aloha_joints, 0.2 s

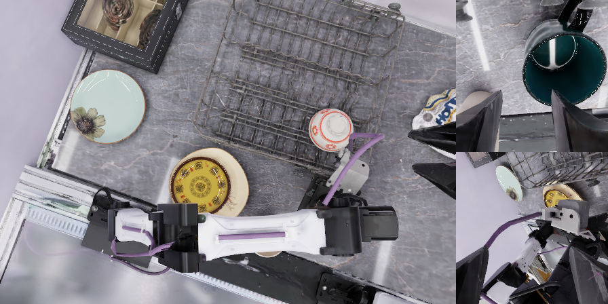R joints -3 98 122 -92 -40 41, 308 -189 351, 32 63 -71, -44 -56 -70, 76. L joints -69 126 120 -73 -18 -64, 180 -115 123, 34 -6 -94, -8 -100 4, 44. Camera 149 86 878, 11 4 -99, 32 -95 0
[-1.213, 2.193, 2.087, -1.275, -0.312, -1.114, 0.52, -0.045, 1.704, 2.133, -1.599, -0.693, 0.717, 0.89]

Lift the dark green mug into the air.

[-1.209, 2.195, 1.981, -1.161, -0.310, -1.109, 0.52, -0.046, 1.709, 2.138, -1.604, -0.694, 0.714, 0.89]
